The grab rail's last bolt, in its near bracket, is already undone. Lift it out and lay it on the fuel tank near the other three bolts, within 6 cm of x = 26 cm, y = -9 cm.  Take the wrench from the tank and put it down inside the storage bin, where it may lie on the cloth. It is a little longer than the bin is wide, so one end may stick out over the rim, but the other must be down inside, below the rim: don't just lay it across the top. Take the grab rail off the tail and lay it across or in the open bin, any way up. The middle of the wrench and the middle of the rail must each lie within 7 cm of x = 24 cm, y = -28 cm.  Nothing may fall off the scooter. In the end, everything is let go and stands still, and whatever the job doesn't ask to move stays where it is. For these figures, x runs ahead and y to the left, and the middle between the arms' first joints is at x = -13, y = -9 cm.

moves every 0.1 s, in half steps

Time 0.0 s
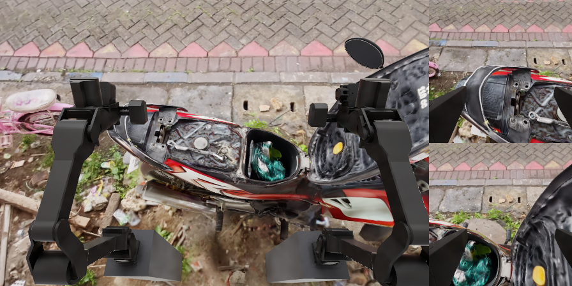C560 R582649365503565576600499497087 L428646368503562578600498498087

L503506500498506504460
L507514502495512506460
L515532504488528514460
L522544503483540520474
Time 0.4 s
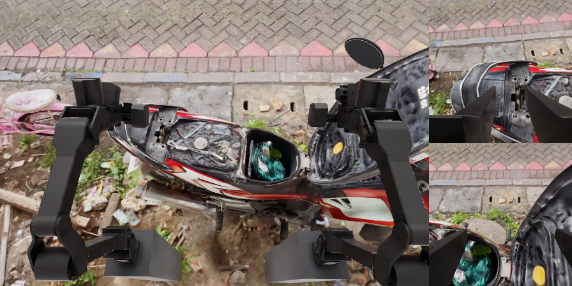C560 R582649365503565576600499497087 L430650369509567574599504484027

L531558505477554527500
L534566505475562531500
L532574506475566533500
L529572506473566535500
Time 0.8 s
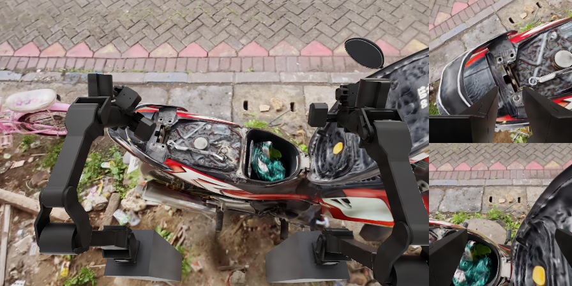C560 R582649365503565576600499497087 L436664369521582554580517443023

L524572505472566533500
L518572504475566533500
L512574503475566533500
L507574502473566535500
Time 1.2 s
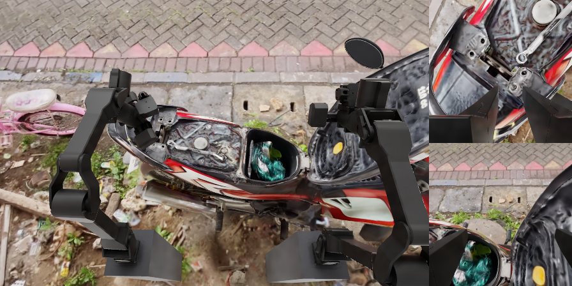C560 R582649365503565576600499497087 L439678370521594527541516410023

L497574500473566535500
L493574500473566535500
L490566500477558529500
L487554502479548525500
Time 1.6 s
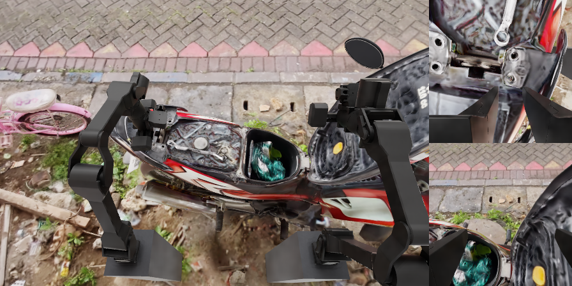C560 R582649365503565576600499497087 L438693370506600503497504400023

L490538503486532518500
L493526500491522512500
L497510500496510505500
hold
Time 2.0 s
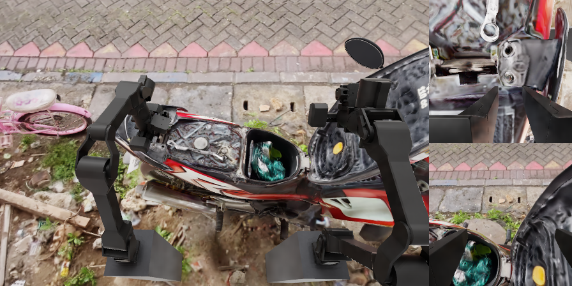C560 R582649365503565576600499497087 L437697370500600497483497401023

hold
hold
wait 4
L499510498
L499518498
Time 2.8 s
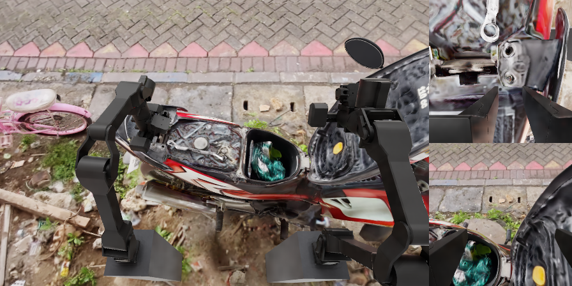C560 R582649365503565576600499497087 L437698370500600497484497401023

L498530497
L499534498
L499532498
L500526500
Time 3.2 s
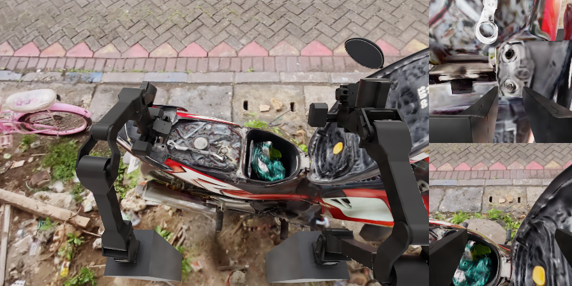C560 R582649365503565576600499497087 L437704370500600497484497401023

L499522498
L499518498
L499512498
L499504498
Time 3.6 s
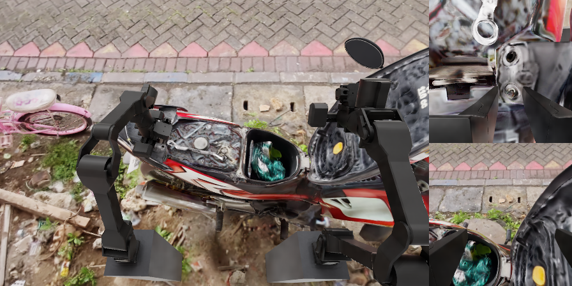C560 R582649365503565576600499497087 L437706369500600497484497401023

hold
hold
hold
L499502498500500500476
L499504498500500500476
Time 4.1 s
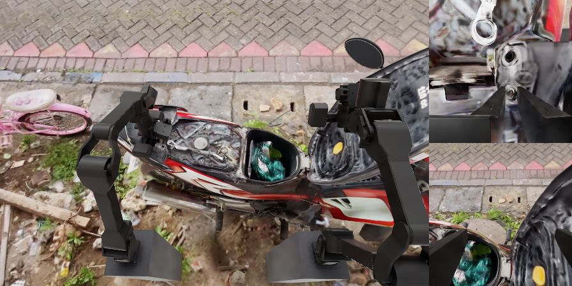C560 R582649365503565576600499497087 L436707369500600497484497401010

L500502500500500500490
L500502500500500500491
L501488502500500500491
L500474500500500500491
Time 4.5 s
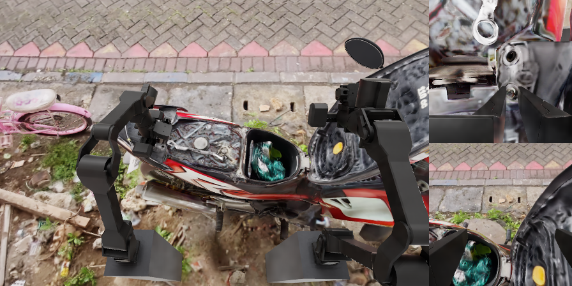C560 R582649365503565576600499497087 L436706370500600498484498401009

L502456499502496496491
L503444500504492492491
L526440505507480480491
L548442507509468468491
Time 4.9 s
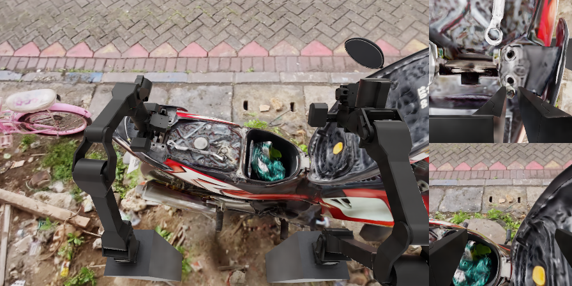C560 R582649365503565576600499497087 L439695370509600501493501400009

L588466512509460461491
L618488515509458458491
L638504516511456457491
L641504516512454456491
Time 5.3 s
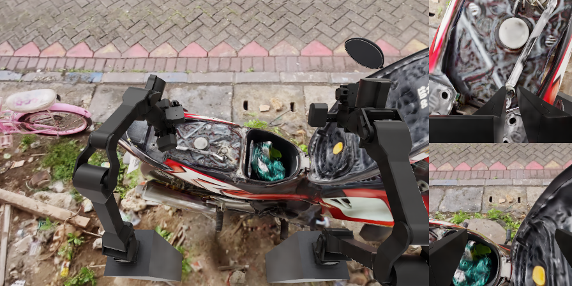C560 R582649365503565576600499497087 L462693373533593515525506403009

L642504518513454453491
L642504518513454453491
L629510517509458458491
L616514516510462463491
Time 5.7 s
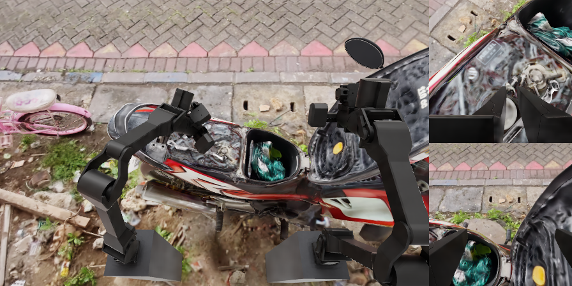C560 R582649365503565576600499497087 L490695376551579535555502416009

L582532517507474475491
L558552515504484485491
L529556513501494494491
L516554508
